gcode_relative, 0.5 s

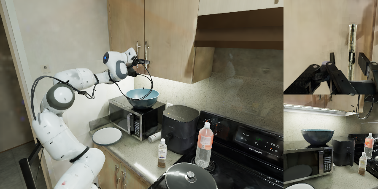R 678 208 694, 98 -10 -17, 10 99 -1, 45. Camera -232 -530 858, 71 61 -33, 65 -76 0

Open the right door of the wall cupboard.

G91 G1 X0.0 Y-0.2 Z0.0 A-0.2 B-0.1 C-0.1 S1.4
